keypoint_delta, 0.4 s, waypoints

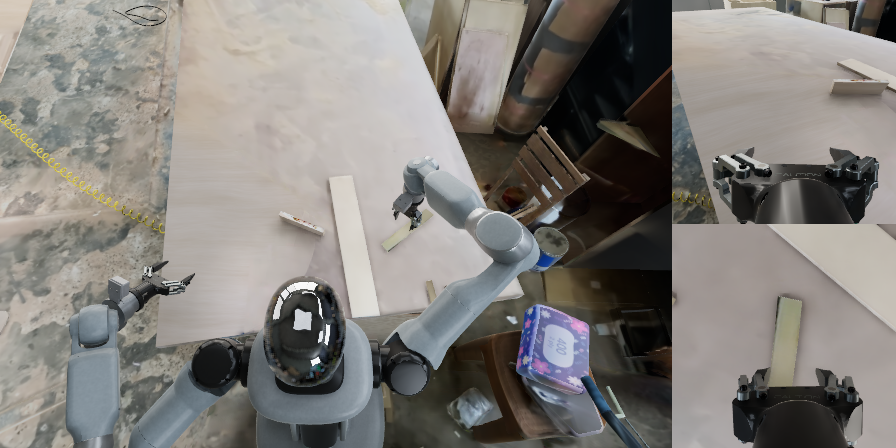R 260 1140 597, 1 100 -1, -73 2 68, 64. L -470 1057 394, 35 59 73, 91 -3 -42, 101. Camera 1996, 1 89 46, 100 -1 0

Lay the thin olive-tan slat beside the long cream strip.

R524507504492499496511500501
